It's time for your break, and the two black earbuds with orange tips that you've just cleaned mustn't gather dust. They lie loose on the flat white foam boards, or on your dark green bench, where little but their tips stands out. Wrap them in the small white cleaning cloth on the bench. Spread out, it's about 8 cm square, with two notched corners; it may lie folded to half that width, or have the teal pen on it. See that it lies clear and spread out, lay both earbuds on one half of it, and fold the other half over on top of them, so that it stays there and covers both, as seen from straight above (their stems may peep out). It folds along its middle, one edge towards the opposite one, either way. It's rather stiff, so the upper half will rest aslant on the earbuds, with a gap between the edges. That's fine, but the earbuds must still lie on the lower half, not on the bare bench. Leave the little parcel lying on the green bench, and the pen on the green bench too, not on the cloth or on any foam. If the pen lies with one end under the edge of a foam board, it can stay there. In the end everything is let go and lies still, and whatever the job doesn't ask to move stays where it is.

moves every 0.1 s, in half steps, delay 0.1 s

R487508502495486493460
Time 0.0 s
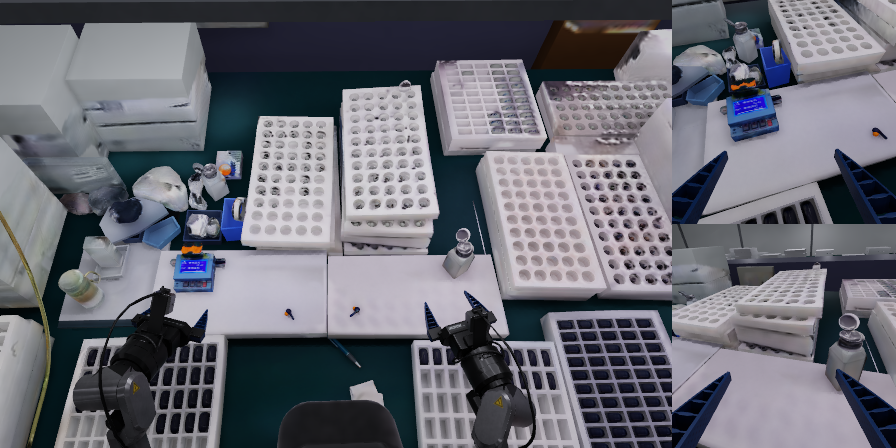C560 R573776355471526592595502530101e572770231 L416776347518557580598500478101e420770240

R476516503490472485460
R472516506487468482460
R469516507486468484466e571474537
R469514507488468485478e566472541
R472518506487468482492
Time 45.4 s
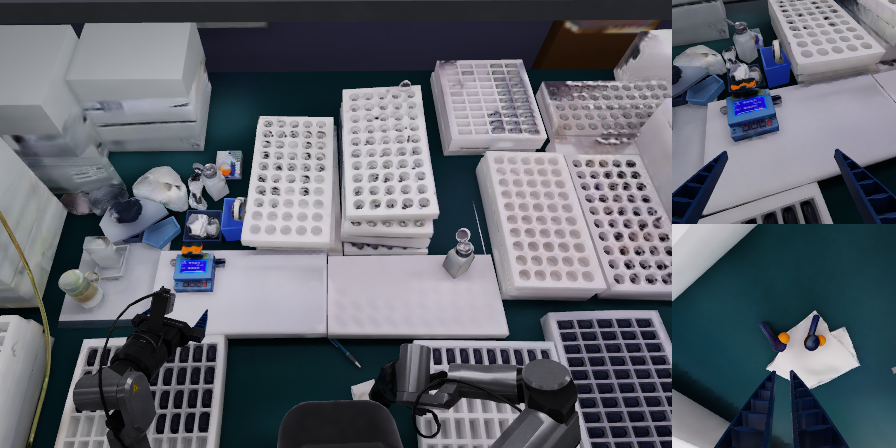C560 R533826312482598512448501415013e601724287 L416776347518557580598500478101e420770240

R497518492497498501500
R497516492
R499516493
R497518492
R499516493
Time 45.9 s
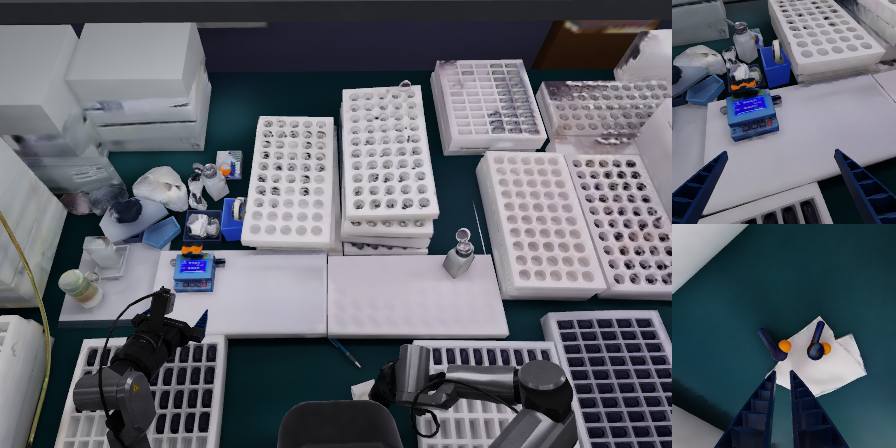C560 R533830312482598511448500414013e601726287 L416776347518557580598500478101e420770240

R497508492498498499514
R499504493498498499510
R497504494
R497502496
R497502496
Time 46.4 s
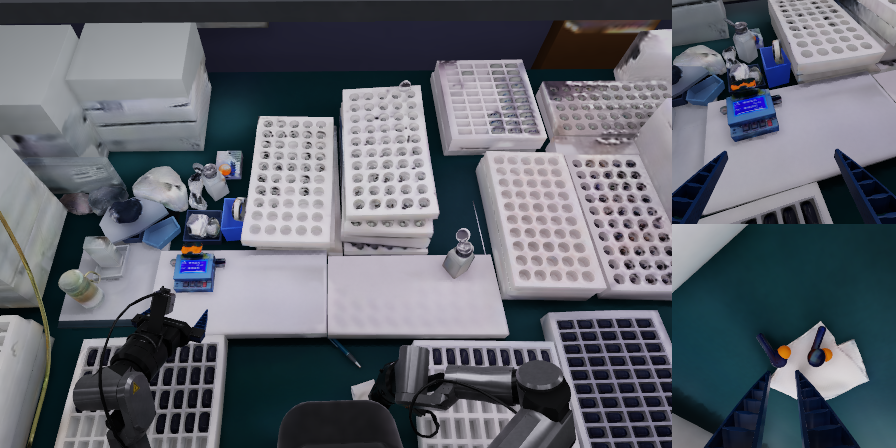C560 R533831311482598511449500414024e600727287 L416776347518557580598500478101e420770240

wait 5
R501482498500500500508
R504466497500498500508
R506472501501482498500
R508486502501468498500
R511496501501466498500
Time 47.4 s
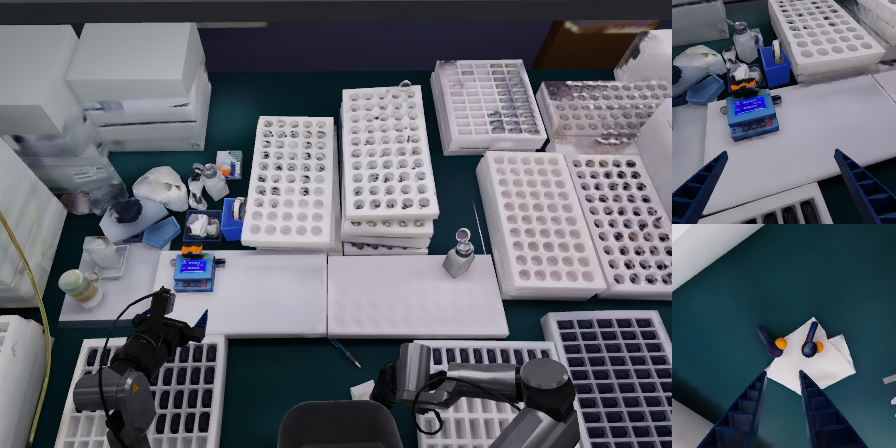C560 R533827310481598508458500409031e601724288 L416776347518557580598500478101e420770240

R513498500502466496500
R512498499500466496500
R512498499500466496500
R511496501502466496500
R510496498500466496500
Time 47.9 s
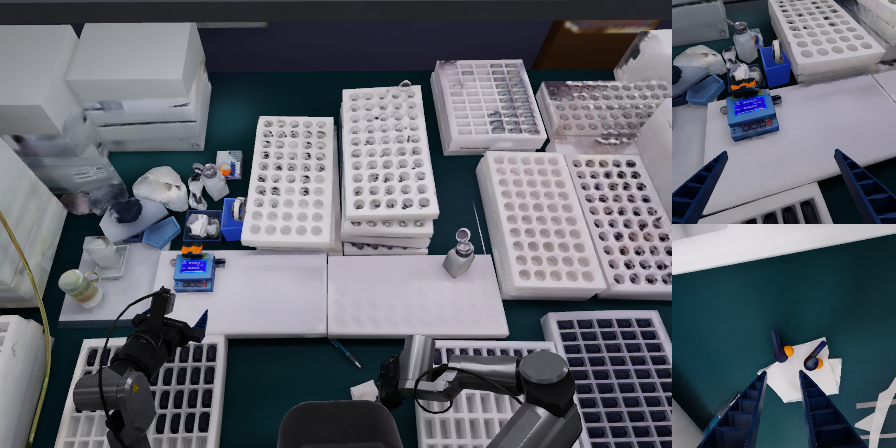C560 R535826309482598502491501400031e600720290 L416776347518557580598500478101e420770240

R510498498500466496500
R509498500499466497500
R508498497499466497500
R509498500502466496500e496502503
R505500498501480498500e498506499
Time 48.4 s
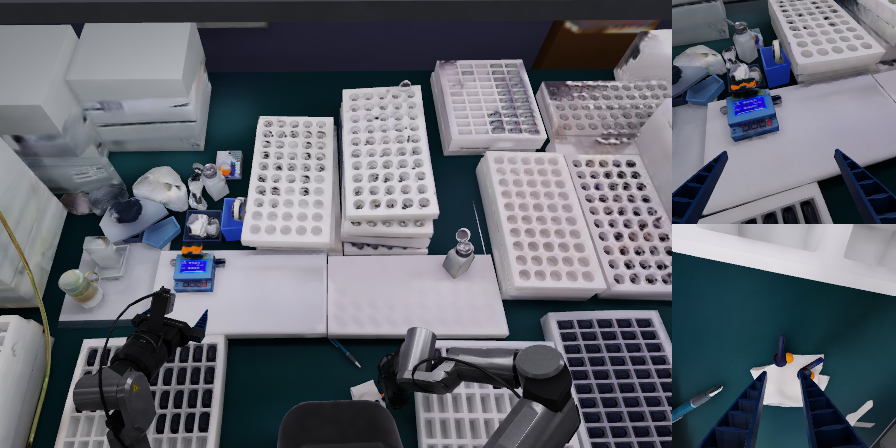C560 R538826308486599496525500403031e599718292 L416776347518557580598500478101e420770240

hold
hold
hold
R502510501
R504516502
R504518500
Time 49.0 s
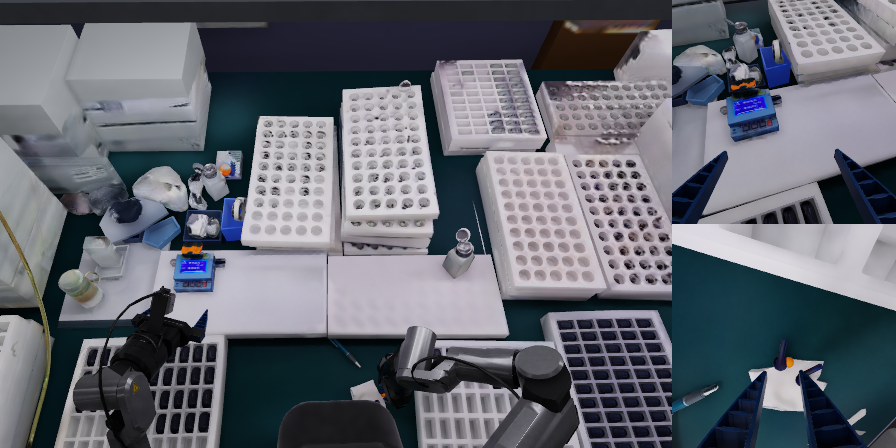C560 R538827308486599496530500405031e598719292 L416776347518557580598500478101e420770240

R504516497
R504516497
R501512498
R501512498
R501514498
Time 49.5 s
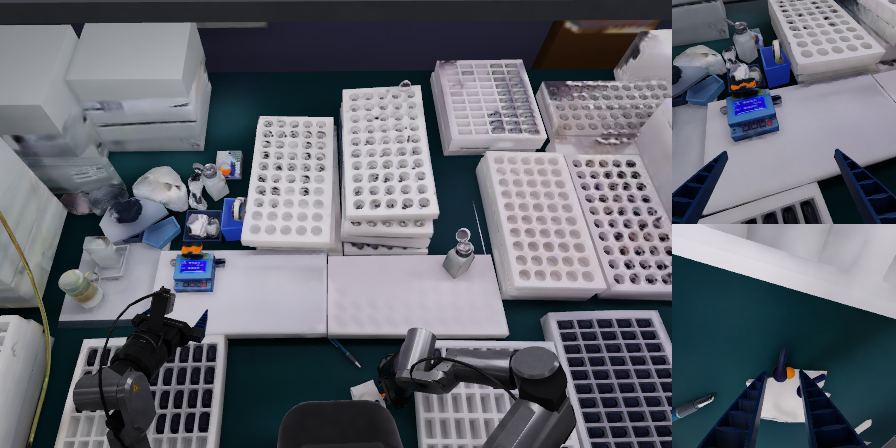C560 R538830308486599496530500404031e598721292 L416776347518557580598500478101e420770240

R504512497
R504506497498500499481
R501502498498500499481
R501500498500500500491
R501500498501500498493
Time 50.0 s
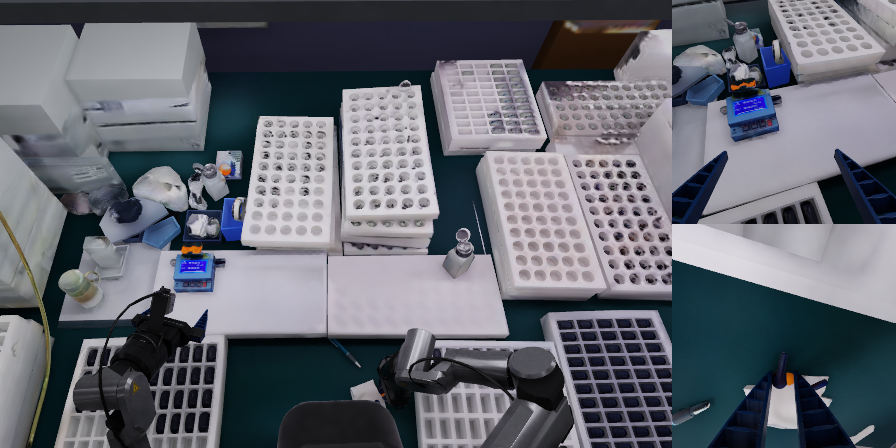C560 R538832308486599495530500404020e597722292 L416776347518557580598500478101e420770240

R501500498500500500493
R501500498500500500493
hold
hold
hold
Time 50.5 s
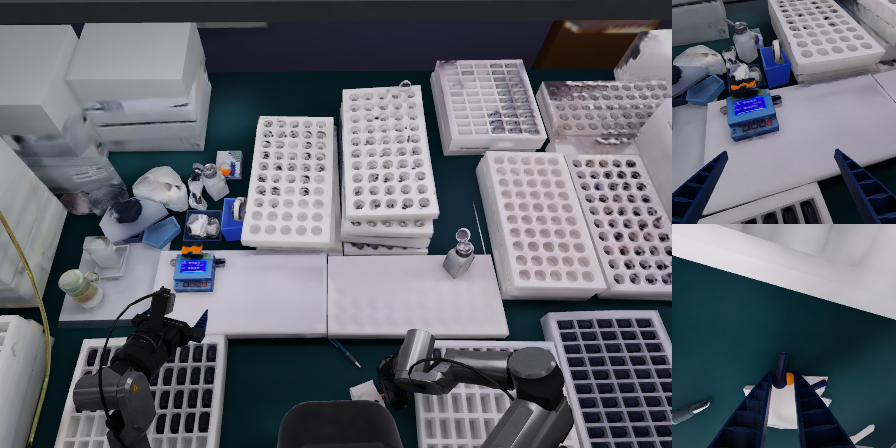C560 R538832308486599496529500404020e597722292 L416776347518557580598500478101e420770240

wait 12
R500498500
R500494500
R496494503500514500490
R491496504501528498490
R488498505501532498504
R486500502500532500500
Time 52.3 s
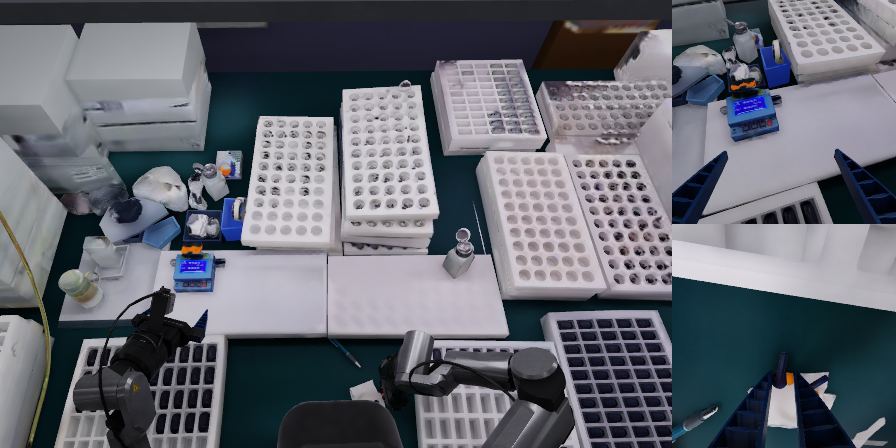C560 R538831308488599498515500401020e598722292 L416776347518557580598500478101e420770240

R484500501500532500490
R485498499500530500490
R484498501500530500504
R486498502500532500500
R484498501500532500490
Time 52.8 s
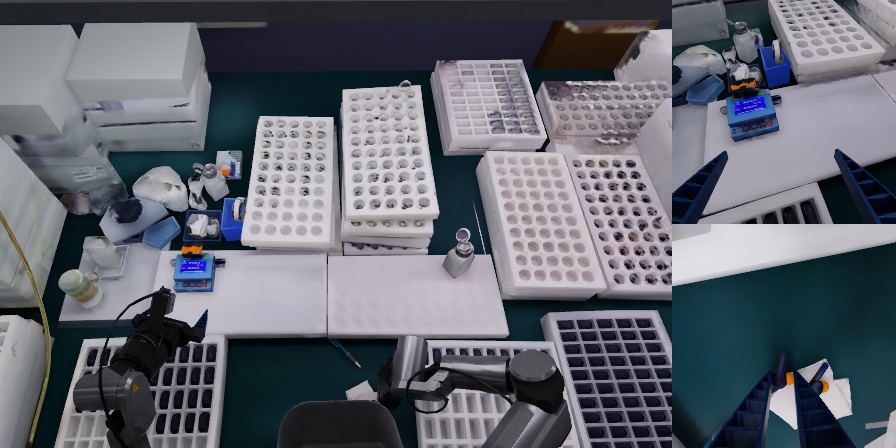C560 R536831309489599502483500401020e597724291 L416776347518557580598500478101e420770240

R485500499500532500490
R484500501499530502504
R484498501500530500500
R488500501500518500490
R490504497e499514493
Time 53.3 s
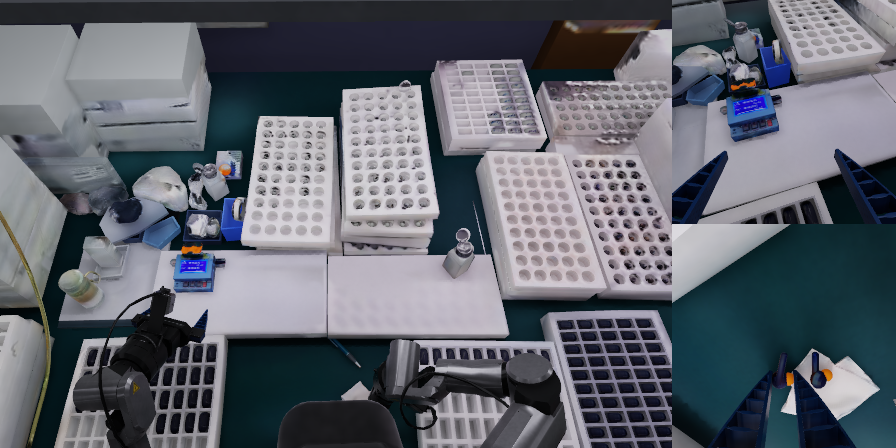C560 R534831309491599505456500410020e596727291 L416776347518557580598500478101e420770240

R496504500499500502514e501510494
R496500500500500500507
R495498502
R495498502
R494498503
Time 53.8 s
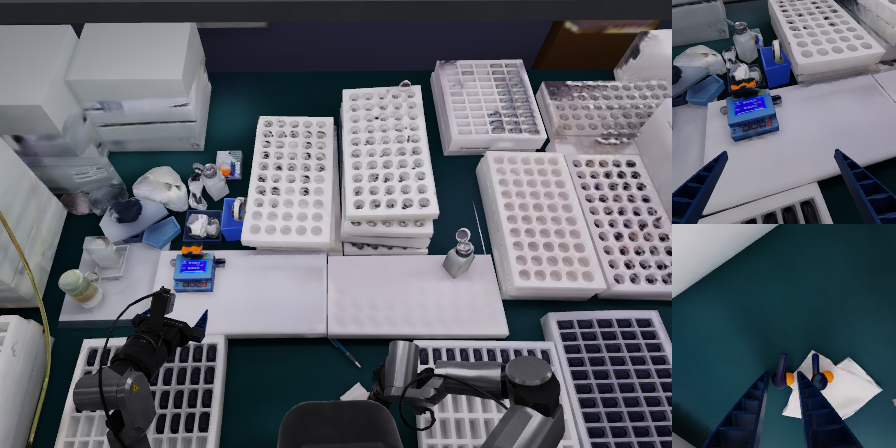C560 R534832309491600504455500411026e596729290 L416776347518557580598500478101e420770240

R496498503
R496498503
hold
hold
hold
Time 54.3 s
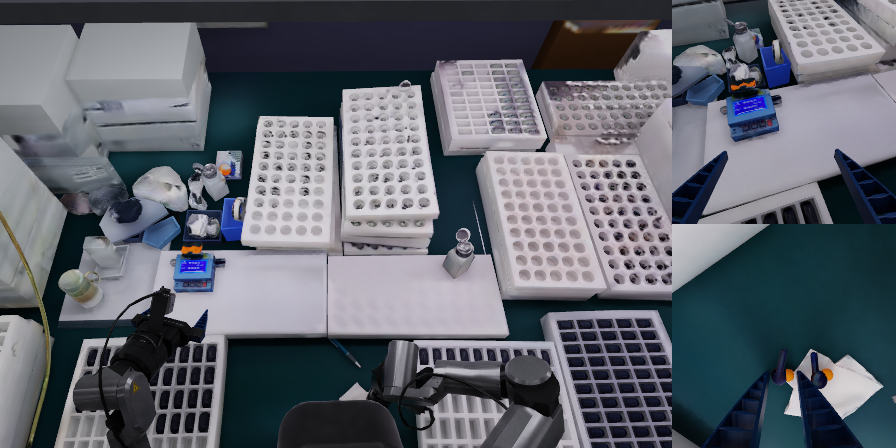C560 R533832309491599505455500411026e596729290 L416776347518557580598500478101e420770240

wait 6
R503502499
R503502499
R503502499500500500486
R503502499500500500486
R503502499500500500493
R504502497500500500494
R503502499500500500494
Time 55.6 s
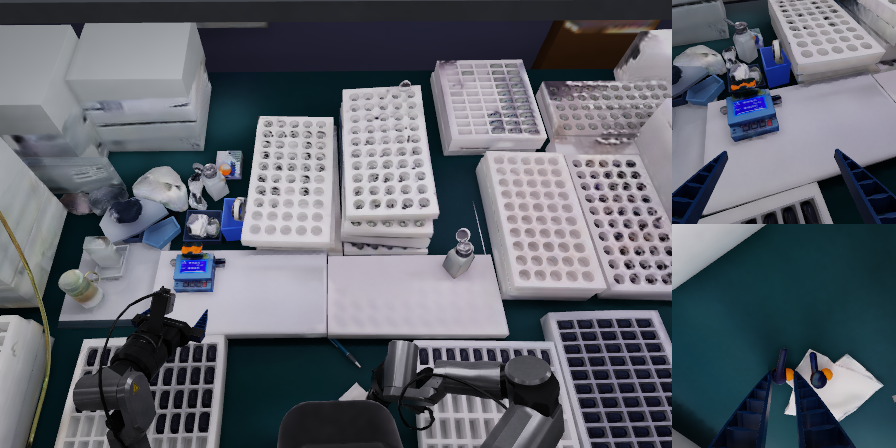C560 R533832309490599505455500410019e596729290 L416776347518557580598500478101e420770240

R503502499500500500504
hold
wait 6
R503500499500500500514
R503500499500500500507
hold
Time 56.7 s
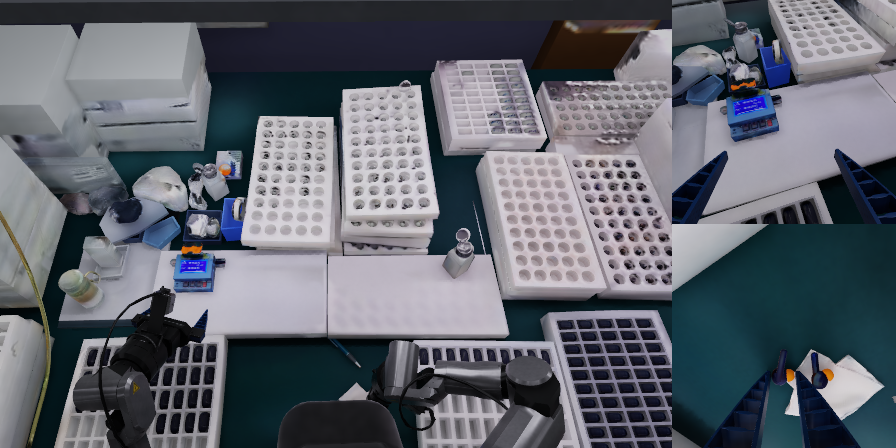C560 R533832309490599505455500411026e596729290 L416776347518557580598500478101e420770240

hold
hold
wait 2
R501498498500486500500
R504496497500474500500
R504498502500484500500
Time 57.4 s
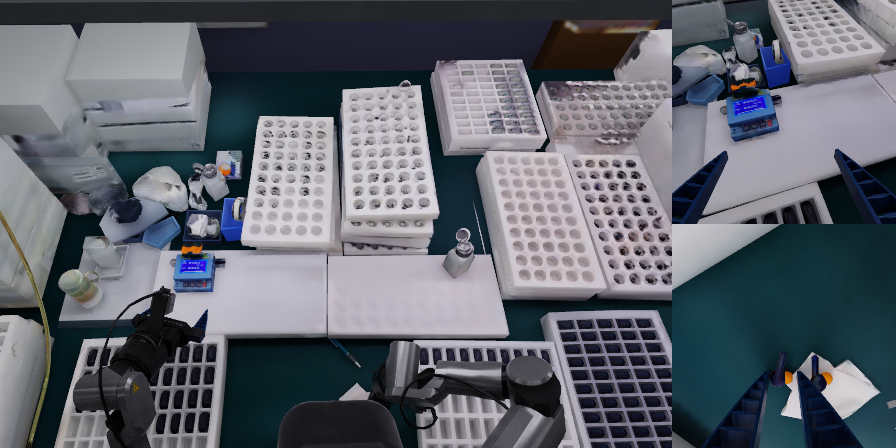C560 R534832309490599504463500407026e597729290 L416776347518557580598500478101e420770240

R500500504
R499500502500500500486
R499500502500500500486
R499500502500500500493
R498498504500502500493
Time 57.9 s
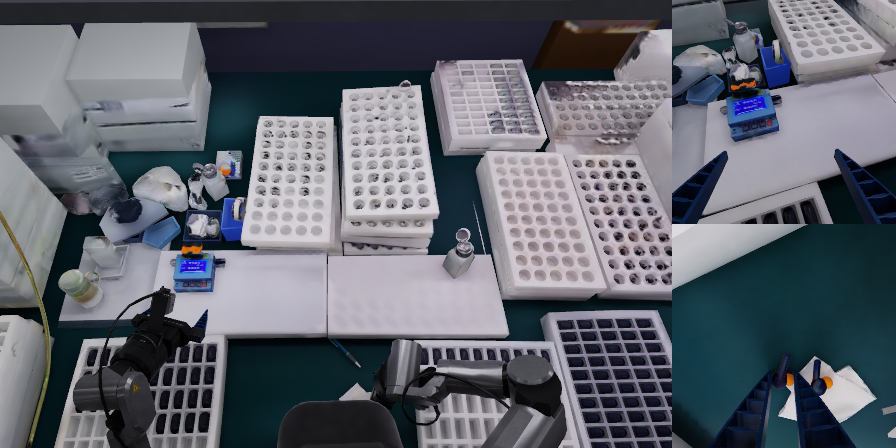C560 R534832309490599504467500406020e597728290 L416776347518557580598500478101e420770240

R497498501500500500493
hold
hold
hold
hold
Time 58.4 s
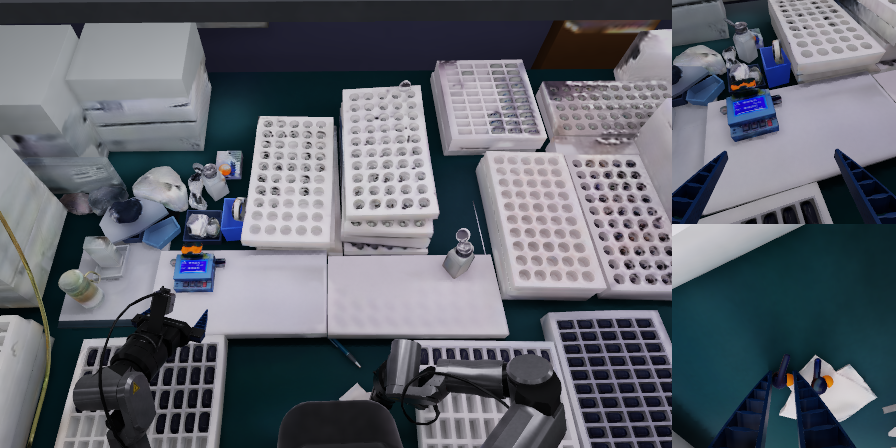C560 R534832309490599504466500406020e597728290 L416776347518557580598500478101e420770240

hold
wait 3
R499488502
R497476501
R487478502502490501490
R479490501502482501490
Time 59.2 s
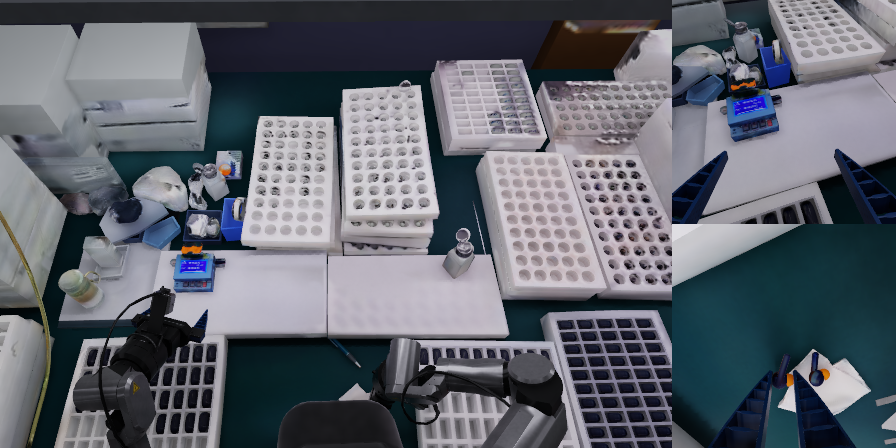C560 R533829309490599503468500405020e596727291 L416776347518557580598500478101e420770240

R482496500500486500504
R486500497500486500500
R488500501500484500490
R488500498499484502490
R490500502501490503504
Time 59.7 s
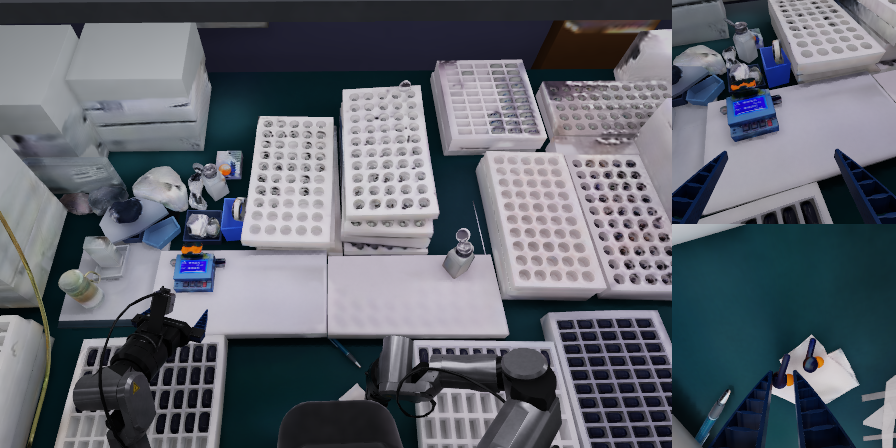C560 R529828308489599502483500401020e594726293 L416776347518557580598500478101e420770240

R491502500500488500500
R489500499500480500490
R489500499500482500490
R496500500500492500504
hold
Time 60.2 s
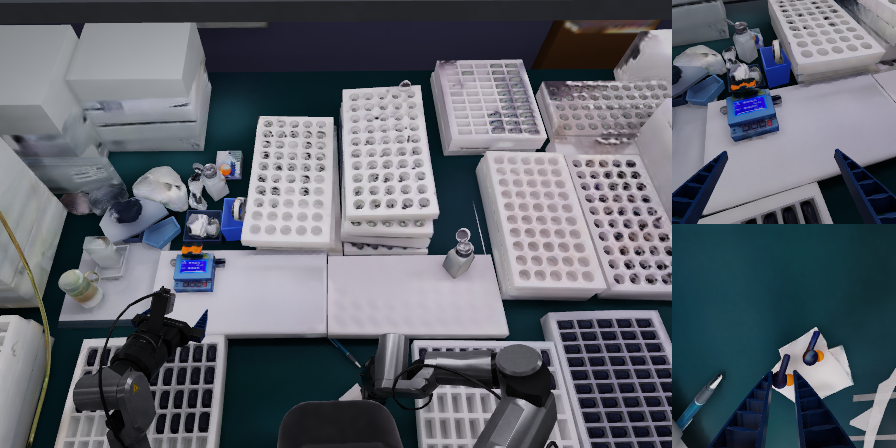C560 R526828308488599500496500400020e592726295 L416776347518557580598500478101e420770240

hold
R502502501500500500490
hold
R502502501500500500504
hold
